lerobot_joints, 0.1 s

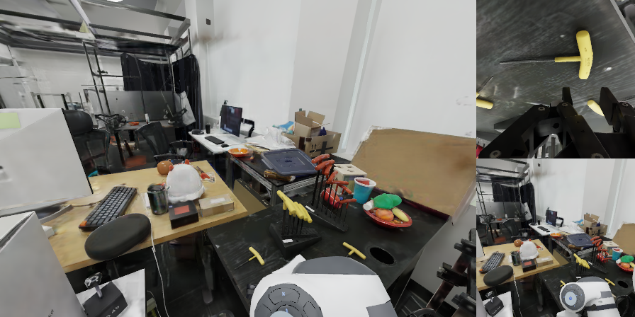R joints 81 72 -39 -110 9 159 103, 493 258 71, 35 -48 -81, 79 61 -2, 35. Camera 329 530 569, 71 -61 -36, -65 -76 1
{"j1.pos": 81.3, "j2.pos": 72.3, "j3.pos": -38.7, "j4.pos": -109.7, "j5.pos": 8.9, "j6.pos": 159.1, "j7.pos": 103.2, "grip.pos": 39}

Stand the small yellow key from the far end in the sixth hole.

{"j1.pos": 82.3, "j2.pos": 77.1, "j3.pos": -39.1, "j4.pos": -106.8, "j5.pos": 8.4, "j6.pos": 160.8, "j7.pos": 105.7, "grip.pos": 40}
